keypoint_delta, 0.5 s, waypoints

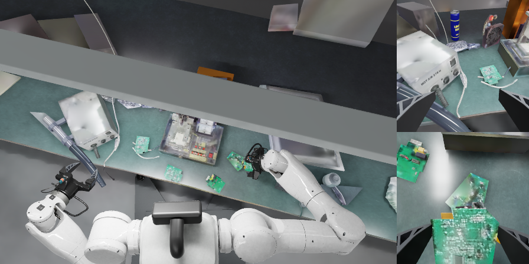R 264 1230 244, -27 95 16, 27 -9 96, 77. L -471 1099 199, 27 56 78, 94 2 -34, 90. Camera 1344, 1 95 31, 100 -1 0

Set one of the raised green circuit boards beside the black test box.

R468502535503501524521504489
